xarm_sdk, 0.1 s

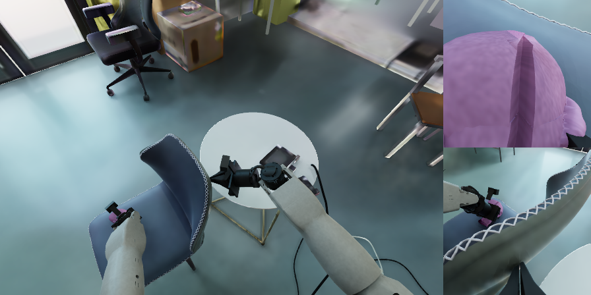R 517 87 788, 18 89 -42, 98 -20 0, 1. L 477 484 465, 29 41 -87, 80 -60 -1, 53. Base. Camera 160 58 1456, 59 0 -80, 0 -100 0
right.set_servo_cartesian([517.1, 87.2, 788.3, -180.0, -64.9, 78.3])
right.set_gripper_position(12)
left.set_servo_cartesian([477.0, 484.5, 464.9, -179.1, -29.9, 52.8])
left.set_gripper_position(502)
base.move(0.0, 0.0, 0.0)

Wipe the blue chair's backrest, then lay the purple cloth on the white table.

right.set_gripper_position(21)
left.set_servo_cartesian([478.8, 479.8, 471.2, -179.9, -29.2, 51.3])
left.set_gripper_position(438)
base.move(-0.2, 0.0, 0.0)
